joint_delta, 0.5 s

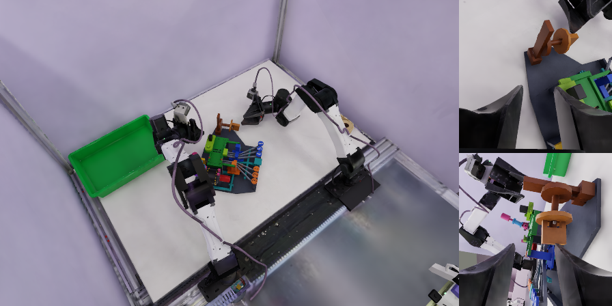R joints 0 142 69 84 -69 89, 458 -132 90, 36 93 8, 19 1 -98, 51. L joints -9 123 92 -5 58 18, 496 85 135, 28 -91 -31, -90 -36 25, 43. Camera -167 411 1055, 45 -33 -83, -60 -80 0

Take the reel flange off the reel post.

R510550524515479558501 L500500500500500500501
